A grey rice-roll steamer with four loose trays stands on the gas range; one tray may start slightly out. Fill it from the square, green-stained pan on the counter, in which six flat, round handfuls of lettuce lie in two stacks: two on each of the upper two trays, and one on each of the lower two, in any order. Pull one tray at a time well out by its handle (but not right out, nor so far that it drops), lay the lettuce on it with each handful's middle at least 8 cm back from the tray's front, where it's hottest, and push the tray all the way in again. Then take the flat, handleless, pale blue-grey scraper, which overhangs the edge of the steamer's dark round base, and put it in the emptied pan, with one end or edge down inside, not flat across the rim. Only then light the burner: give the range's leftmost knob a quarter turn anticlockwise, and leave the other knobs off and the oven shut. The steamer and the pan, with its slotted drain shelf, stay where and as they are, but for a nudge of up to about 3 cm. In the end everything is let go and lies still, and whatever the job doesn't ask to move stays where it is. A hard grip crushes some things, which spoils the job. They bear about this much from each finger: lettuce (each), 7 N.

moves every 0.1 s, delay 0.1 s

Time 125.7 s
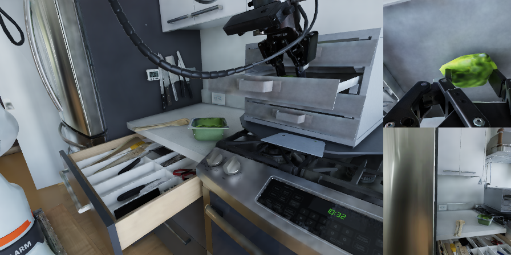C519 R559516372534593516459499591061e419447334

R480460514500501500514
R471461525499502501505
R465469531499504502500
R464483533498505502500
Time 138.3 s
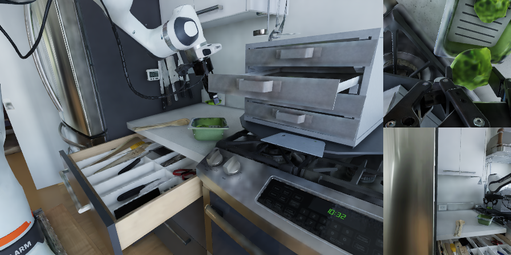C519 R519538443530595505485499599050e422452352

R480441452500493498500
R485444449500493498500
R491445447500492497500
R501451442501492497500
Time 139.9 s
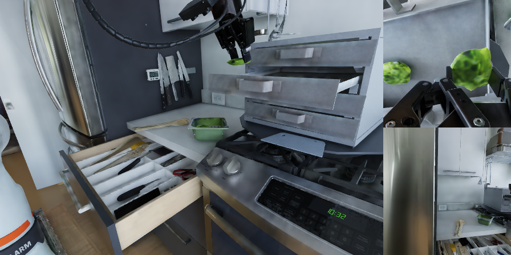C519 R536506393532594515459499591050e406445331

R522519494
R520519496
R518518496
R516516495
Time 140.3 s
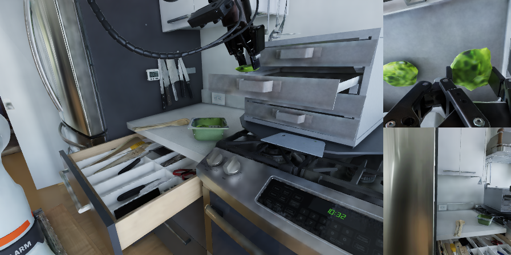C519 R539510392532594515458499591050e409445332

R514514495
R513512495
R512511495
R512511495
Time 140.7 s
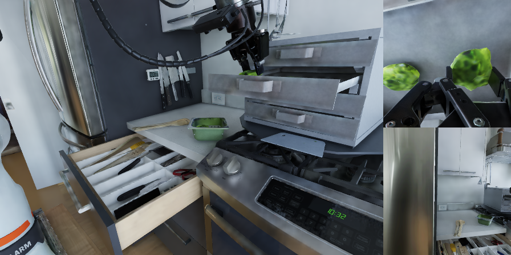C519 R542513392532594515458499591050e411446334

R512511495
R511509495
R509507496
R508505496
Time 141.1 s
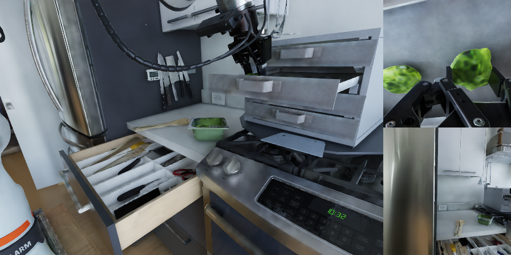C519 R543515391532594515458499591050e412446334

R507503496
R507503496
R507503496
R505503497
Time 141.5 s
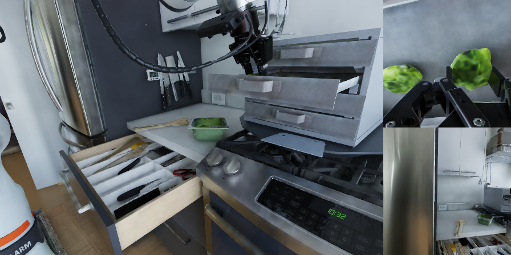C519 R544515391533593516458499591050e412446334

R503503498
hold
hold
hold
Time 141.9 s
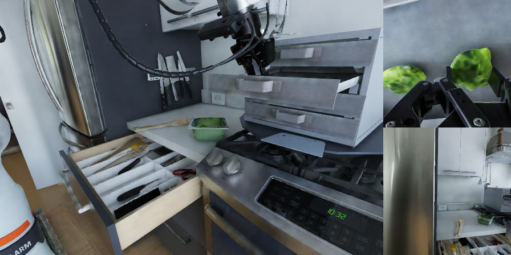C519 R545516390534593516459500591050e413446334

hold
hold
R500499500500499500538
R500499500500499500538
R497477493500497500536
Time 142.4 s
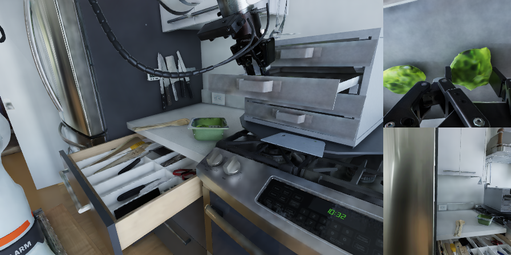C519 R545516390534593516458500591056e412446334

R494456485500494500527
R487456472500493501518
R478465462500493501510
R472479457499493502500
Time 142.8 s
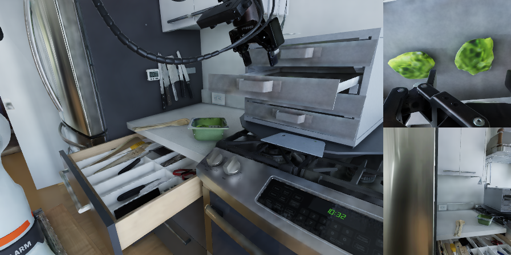C519 R544506385534592518453500588088e409445331

R474491467499495502500
R472499467499495502500
R470502465500495502500
R467503460500494502500
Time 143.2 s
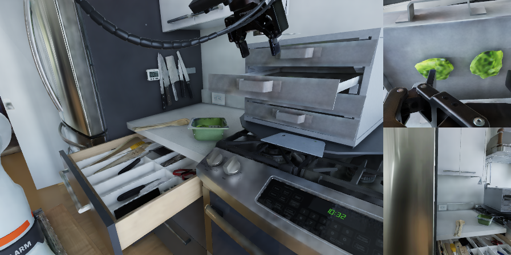C519 R540504374534592519449501586088e402444326

R471501466500495502500
R469502465500495502500
R467504465500494502500
R466506461500494502500
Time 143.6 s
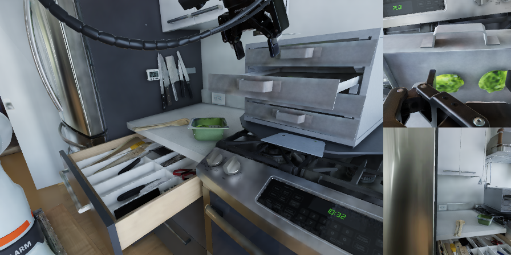C519 R534504363532592521444501583088e396445321

R471505469500495502500
R474518479501496502500
R477531489500497502500
R480543493
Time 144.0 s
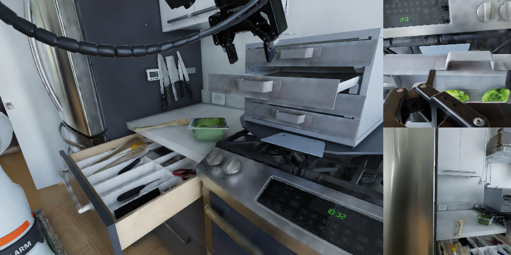C519 R529507355531593522441500581088e391445318

R486535496
R496523502
R504511508
R511503512
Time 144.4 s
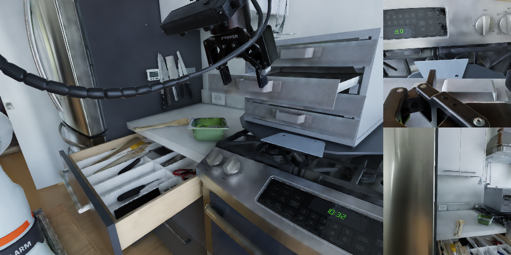C519 R526517355529593522440500580088e390445317

R515501515
R518501516
R520499516
R521498515
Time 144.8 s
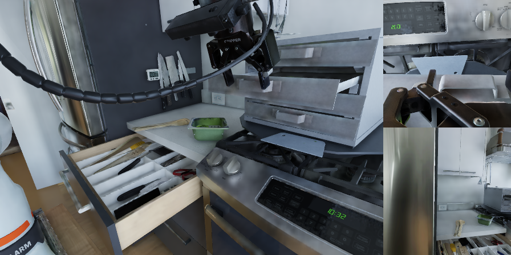C519 R529518358530593523440499580088e393445318

R522498515
R528498520
R534498524
R541498530503501496500
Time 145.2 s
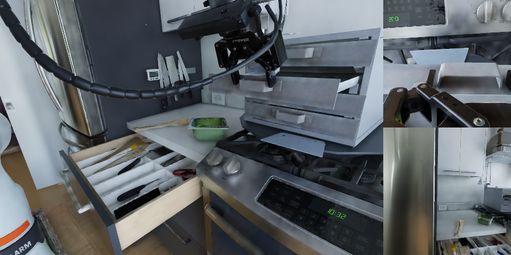C519 R534518362530593523440499580088e399445321

R546498534506501492500
R544499532507500491500
R544498530507500490500
R544497530508500488500
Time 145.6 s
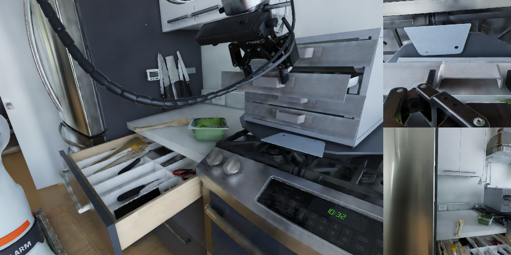C519 R546518371538588529440499580088e406445326

R542496528507500489500
R541497529507500489500
R539497528507500490500
R537496527506499490500
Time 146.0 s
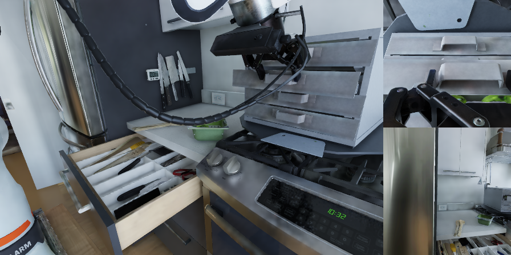C519 R556518378548580537441498581088e412446330

R532497524505499491500
R526497520503499494500
R521497517501499497500
R518496514
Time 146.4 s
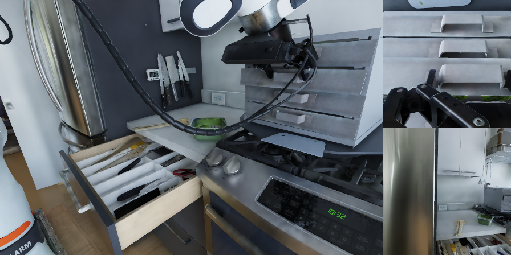C519 R563518383553575540441499580088e417447334

R516496514
R515496514
R514497514
R512497512
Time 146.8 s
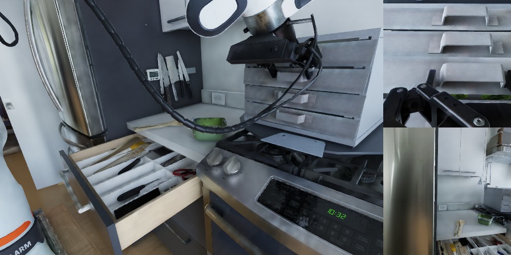C519 R566517384554574540441500580088e419447335

R511498513
R511498513
R512498514
R510498513
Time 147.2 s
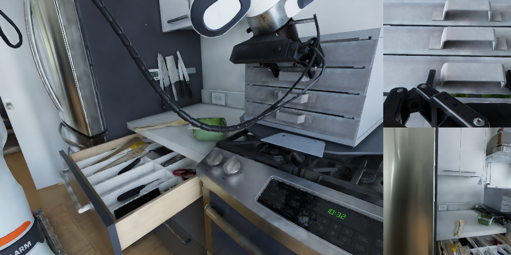C519 R568517385554574540441500580088e420448336

R509498512
R509498512
R509498512
R509498512
R509498512
R509498512
R509498512
R509498512
R497498503
R485498494
R473498485
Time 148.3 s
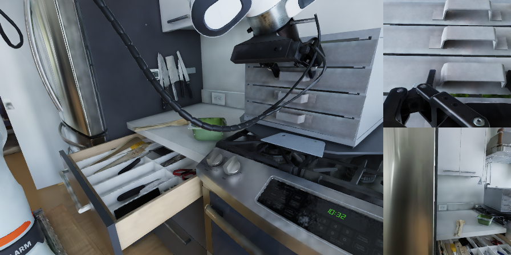C519 R568517385554574540440500580088e420448336

R470498484
R470511486499499501500
R473525490498499502500
R478531493498499503500
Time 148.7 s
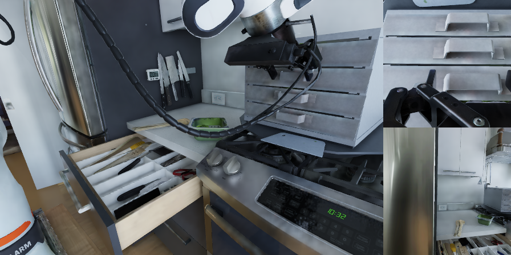C519 R562520380553575539441499581088e417447334

R485539498497499503500
R491541502498498503500
R496539505498499502500
R500542506498499502500
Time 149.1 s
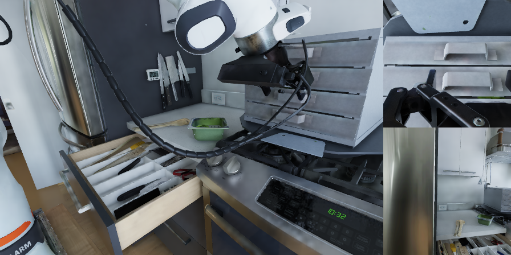C519 R558530378551577538441499581088e417447334

R502541507497499502500
R503537507497499502500
R503529507
R508516511
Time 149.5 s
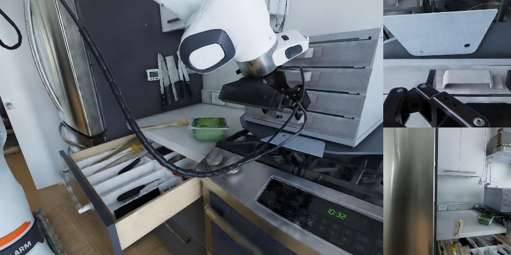C519 R558543378548580536441499581088e422448337

R512506514
R515499517
R516496517
R515497517
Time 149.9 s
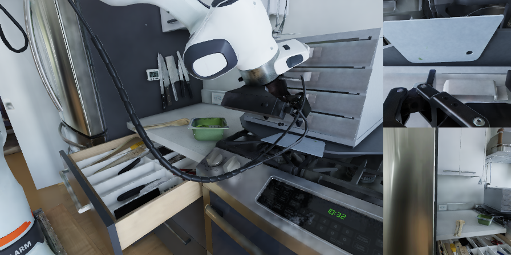C519 R561546379548580535441500581088e425450340

R514498516
R513499516
R512499516
R510499515
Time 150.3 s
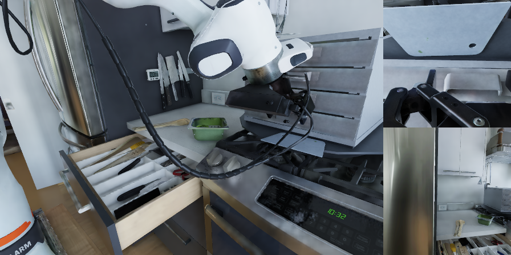C519 R563546381549580535440501580088e427451342

R507499514
R506499513
R506499513
R506499513
R506499513
R506499513
R506499513
R506499513
R499499509
R493499505
R488499503
R487498502
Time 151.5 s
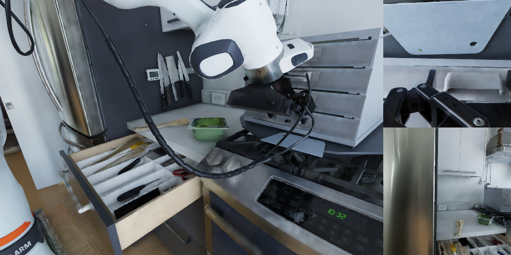C519 R564546381549580535440501580088e427451342

R490497504
R494495506
R498494508
R500495510
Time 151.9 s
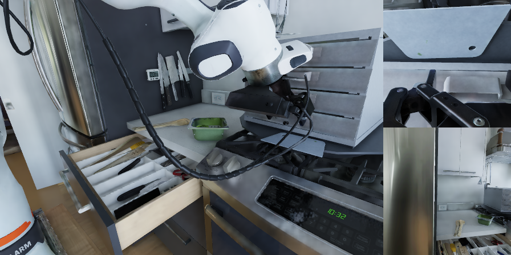C519 R563547381548580535440501580088e427451342

R503495511
R505495513
R508495514
R509496515
R508498514
R506499512
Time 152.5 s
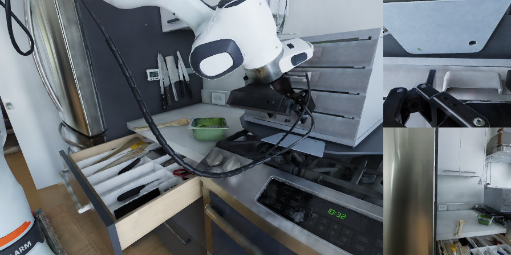C519 R564545382549580535440502580088e427451342

R504500511
R503499511
R502499510
R501499509
